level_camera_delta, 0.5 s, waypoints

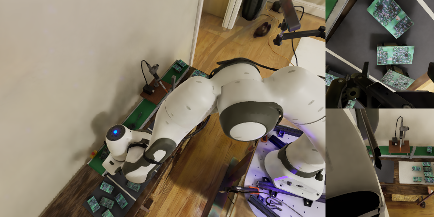R -152 938 203, 3 98 -18, 100 -1 7, 88. Camera 993, 0 86 51, 100 0 0

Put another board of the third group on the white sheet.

R494523501500499501499
